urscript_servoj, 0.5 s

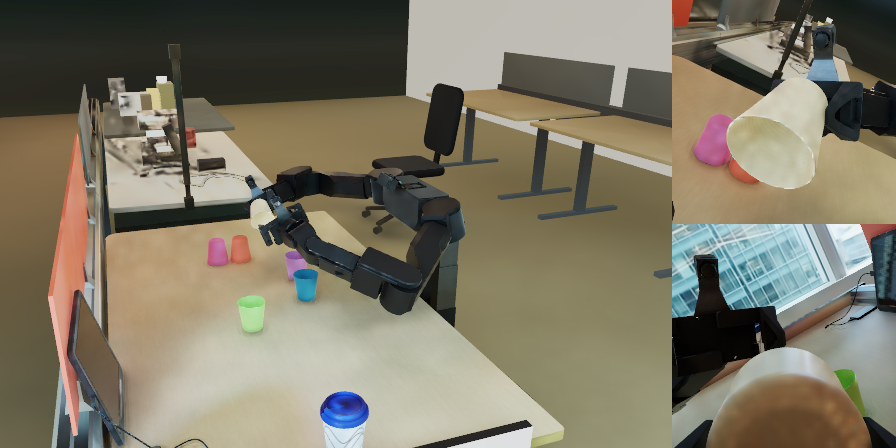R joints -82 49 83 -92 -116 28 8, 617 -88 250, 33 93 13, 86 -24 -44, 62. L joints 74 -41 -61 88 114 -26 -34, 611 65 268, 17 -98 0, -91 -16 39, 98. Torso joints 180. Base. Camera 1055 1736 878, -34 -88 -34, -93 36 0
servoj([-1.4364, 0.8563, 1.4454, -1.6041, -2.0220, 0.4808, 0.1442]) # right
rq_move(96) # right
servoj([1.2915, -0.7238, -1.0675, 1.5275, 1.9833, -0.4570, -0.5966]) # left
rq_move(4) # left
set_torso([0.180])
set_base([0.000, 0.000, 0.0000])

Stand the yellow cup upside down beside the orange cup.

servoj([-1.5525, 1.0219, 1.5309, -1.7283, -2.0297, 0.2813, 0.4033]) # right
rq_move(109) # right
servoj([1.4089, -0.7399, -1.1869, 1.7192, 1.9073, -0.1661, -0.7503]) # left
rq_move(0) # left
